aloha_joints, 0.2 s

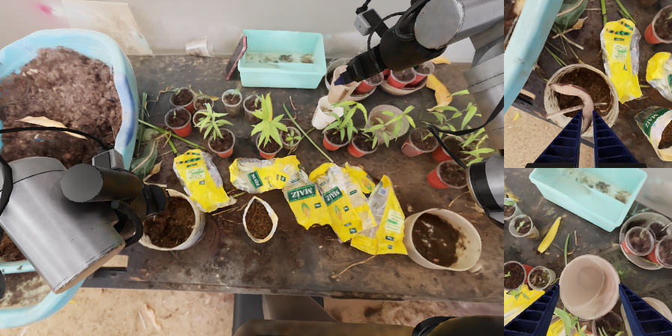R joints -91 -35 40 -45 -68 79 -93, 621 -124 249, 43 25 -87, 49 -87 -1, 77. L joints 54 99 72 -141 94 82 16, 258 353 241, 25 13 -96, 44 -90 -1, 16. Camera 181 127 732, 33 1 -94, 2 -100 0
[0.934, 1.728, 1.265, -2.469, 1.646, 1.436, 0.278, 0.16, -1.587, -0.611, 0.702, -0.784, -1.191, 1.387, -1.627, 0.74]

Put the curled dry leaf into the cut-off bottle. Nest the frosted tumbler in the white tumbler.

[1.002, 1.763, 1.170, -2.487, 1.530, 1.315, 0.225, 0.12, -1.533, -0.604, 0.718, -0.815, -1.168, 1.345, -1.605, 0.71]
